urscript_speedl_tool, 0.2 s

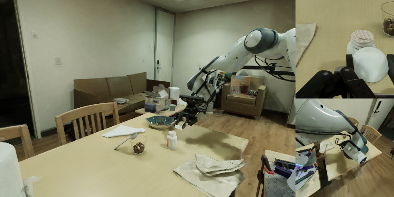R 179 370 874, -58 35 -73, -78 0 62, 44. Camera 469, 0 24 97, 100 -1 0

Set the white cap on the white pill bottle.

speedl(in_tool([0.067, -0.002, 0.059, -0.01, 0.11, 0.00]), a=5)
rq_move(245)
